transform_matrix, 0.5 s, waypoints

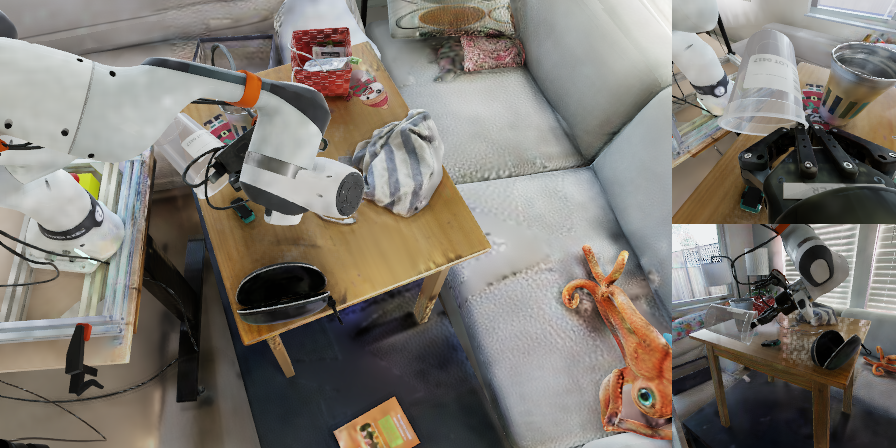R 385 27 54, -59 60 -53, 71 70 0, 7. Camera 539 -530 838, 3 45 -89, 100 -8 0
matrix: -0.375 0.713 -0.592 0.385 0.378 0.701 0.605 0.027 0.847 0.003 -0.532 0.054; gripper: 0.007

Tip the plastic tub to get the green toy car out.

matrix: -0.404 0.713 -0.573 0.385 0.414 0.701 0.581 0.027 0.816 -0.002 -0.578 0.077; gripper: 0.000
